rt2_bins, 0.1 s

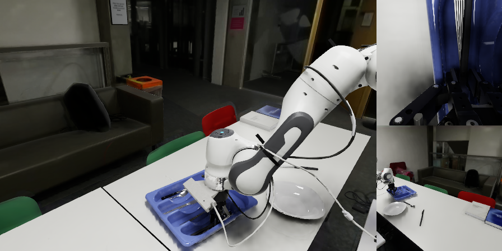R 545 254 29, -1 0 -100, 96 -27 -1, 21. Camera 205 782 668, 61 -68 -41, -73 -68 3

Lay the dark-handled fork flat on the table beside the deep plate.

0 128 128 128 128 128 128 194
